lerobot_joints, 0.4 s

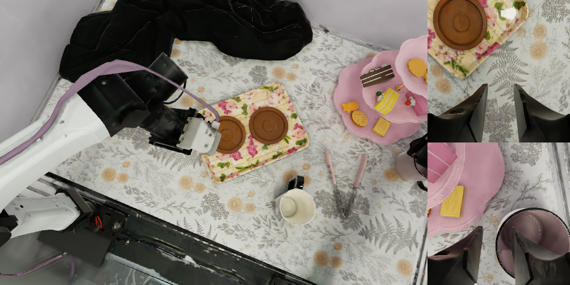R joints -17 106 72 -11 -3 -4, 463 -430 102, 71 -15 -69, -20 -98 0, 33. L joints -27 88 76 -61 31 58, 253 113 163, 0 -56 -83, -100 -1 1, 30. Camera 153 2 765, 19 8 -98, 36 -93 0
{"right_j1.pos": -16.9, "right_j2.pos": 105.7, "right_j3.pos": 72.2, "right_j4.pos": -10.5, "right_j5.pos": -3.0, "right_j6.pos": -3.6, "right_grip.pos": 38, "left_j1.pos": -26.8, "left_j2.pos": 88.4, "left_j3.pos": 75.8, "left_j4.pos": -61.2, "left_j5.pos": 31.5, "left_j6.pos": 58.1, "left_grip.pos": 35}

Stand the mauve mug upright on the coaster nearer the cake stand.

{"right_j1.pos": -17.1, "right_j2.pos": 107.1, "right_j3.pos": 70.2, "right_j4.pos": -9.9, "right_j5.pos": -3.3, "right_j6.pos": -3.6, "right_grip.pos": 37, "left_j1.pos": -26.8, "left_j2.pos": 88.4, "left_j3.pos": 75.8, "left_j4.pos": -61.2, "left_j5.pos": 31.5, "left_j6.pos": 58.1, "left_grip.pos": 35}
